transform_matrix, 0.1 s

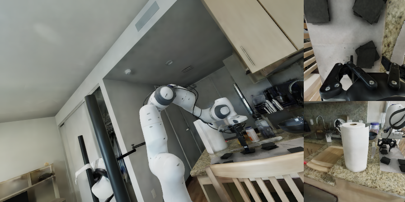R 546 6 24, -1 2 -100, 82 57 0, 75. Camera -203 -599 346, 41 89 22, 87 -31 -38
matrix: -0.569 0.823 -0.012 0.546 0.822 0.569 0.018 0.006 0.021 0.001 -1.000 0.024; gripper: 0.075

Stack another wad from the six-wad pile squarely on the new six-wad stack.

matrix: -0.563 0.827 -0.008 0.549 0.827 0.563 0.003 0.001 0.007 -0.005 -1.000 0.020; gripper: 0.074
